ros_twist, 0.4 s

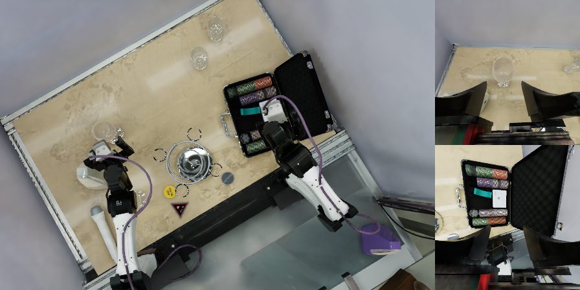R 178 -345 237, 54 -35 -77, -21 -94 28, 82. L 433 198 218, 94 -2 -35, 0 -100 5, 87. Camera 174 -78 1572, 5 -4 -100, -52 -86 1

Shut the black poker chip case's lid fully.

right_twist: {linear: {x: 0.026, y: -0.232, z: 0.016}, angular: {x: -0.14, y: 0.44, z: -0.53}}
right_gripper: {position: 0.083}
left_twist: {linear: {x: 0.000, y: 0.000, z: 0.000}, angular: {x: 0.00, y: 0.00, z: 0.00}}
left_gripper: {position: 0.088}
